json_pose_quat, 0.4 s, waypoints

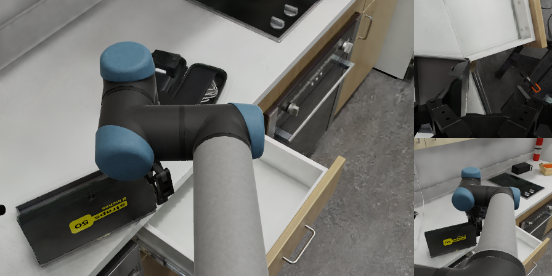R 420 133 173, -3 -2 -100, -83 -56 4, 85. Camera -118 38 952, 64 -1 -77, -2 -100 0
{"arm": {"position": [0.420, 0.133, 0.173], "rotation": [0.017, 0.884, -0.467, -0.009], "gripper": 0.085}}

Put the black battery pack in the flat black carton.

{"arm": {"position": [0.434, 0.112, 0.218], "rotation": [0.008, 0.884, -0.467, -0.005], "gripper": 0.067}}
